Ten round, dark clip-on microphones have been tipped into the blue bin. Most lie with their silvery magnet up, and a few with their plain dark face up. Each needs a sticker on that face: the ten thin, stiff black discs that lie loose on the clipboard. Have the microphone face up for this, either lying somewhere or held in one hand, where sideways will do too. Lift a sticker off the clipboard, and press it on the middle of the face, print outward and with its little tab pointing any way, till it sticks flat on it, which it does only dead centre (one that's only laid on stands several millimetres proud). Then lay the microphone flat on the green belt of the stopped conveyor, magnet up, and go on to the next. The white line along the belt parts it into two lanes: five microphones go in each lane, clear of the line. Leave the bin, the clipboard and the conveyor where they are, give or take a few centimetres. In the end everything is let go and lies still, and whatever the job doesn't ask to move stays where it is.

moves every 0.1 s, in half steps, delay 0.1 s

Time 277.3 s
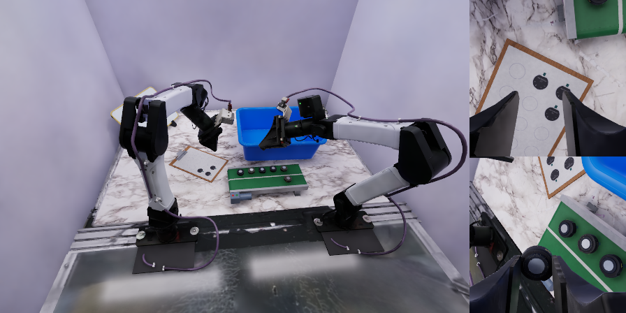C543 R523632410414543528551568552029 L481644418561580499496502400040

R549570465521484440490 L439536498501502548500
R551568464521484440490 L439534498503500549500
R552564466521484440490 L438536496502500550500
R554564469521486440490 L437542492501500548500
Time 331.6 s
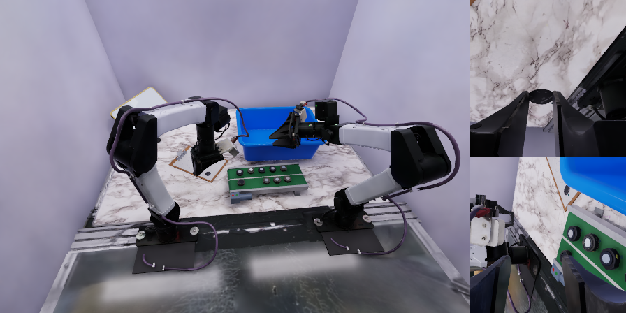C543 R534630418411528536538589525047 L468650389497600496537498407022

R525472528483508539500 L606492510507490497490
R524476530480508539500 L606490510506492495490
R527476530480508539500 L604492508506492495490
R527476530480508539500 L606492507506492495490
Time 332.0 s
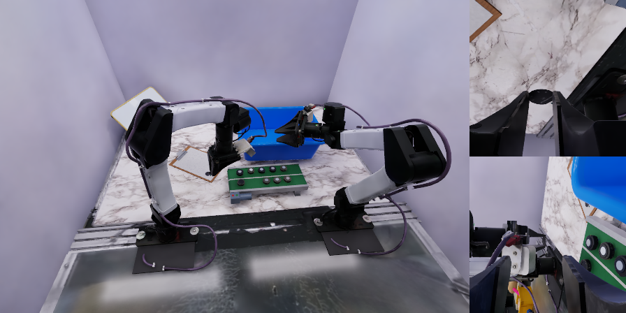C543 R539628422410516540524596515047 L482650389497600497538498408022

R528474529483508537500 L602492505506492495490
R527472530483508537500 L596496504506494495490
R524472527486508534500 L584498502505494496490
R522476524487508531500 L571498502505494496490
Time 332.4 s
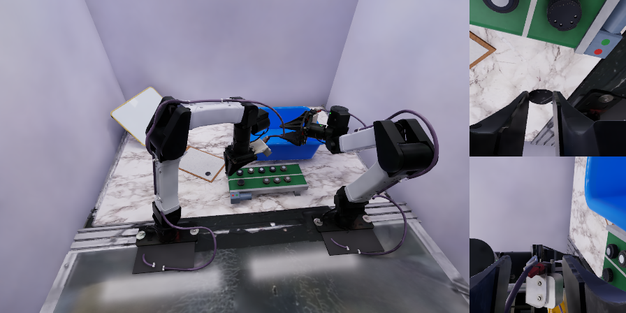C543 R544626427411505545508600505047 L497651390497600498539499408022

R517480517489506527500 L558502502505496496490
R513482516492506522500 L544506500503496495490
R510486515492504519500 L536508499503498495490
R510490515494504515500 L532506502503498495490
